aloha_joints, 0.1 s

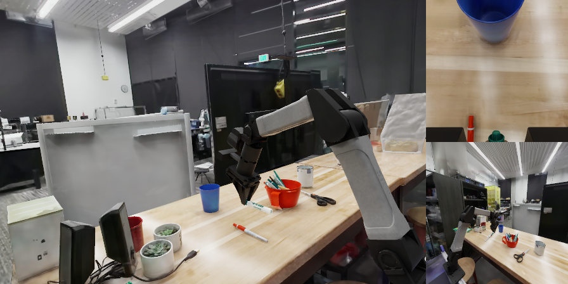R joints -5 113 96 -48 -4 -5, 435 -33 82, 42 3 -91, 1 -100 -2, 15. Camera -85 522 381, 77 -63 -12, -64 -76 -7
[-0.093, 1.969, 1.672, -0.842, -0.067, -0.086, 0.21]

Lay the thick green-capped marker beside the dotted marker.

[-0.076, 2.021, 1.607, -0.795, -0.030, -0.062, 0.00]
